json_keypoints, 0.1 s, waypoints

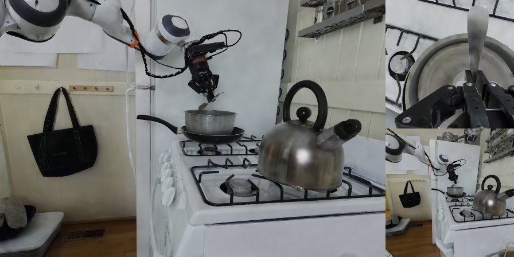R 648 -357 224, -6 -46 -89, -79 56 -23, 10. Camera -108 -661 251, 88 44 -17, 45 -89 4
{"arm": {"points": [655.2, -302.0, 330.5, 659.5, -365.1, 227.5, 636.0, -348.5, 220.6]}}

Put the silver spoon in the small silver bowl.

{"arm": {"points": [671.1, -299.9, 282.1, 654.4, -374.0, 188.6, 638.1, -362.7, 184.7]}}
